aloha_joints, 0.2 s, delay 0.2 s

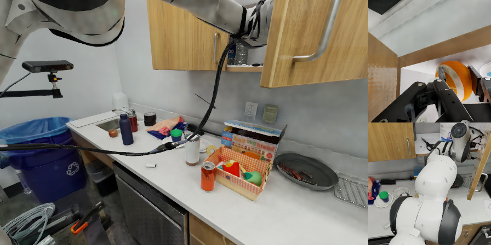R joints -12 36 -15 -67 3 155 8, 839 -355 532, 70 -40 -59, 50 87 0, 34. Camera 166 -342 531, 65 66 -38, 71 -71 -2
[-0.208, 0.632, -0.265, -1.161, 0.053, 2.712, 0.143, 0.39]

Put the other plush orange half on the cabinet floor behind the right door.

[-0.207, 0.634, -0.266, -1.153, 0.055, 2.709, 0.142, 0.00]
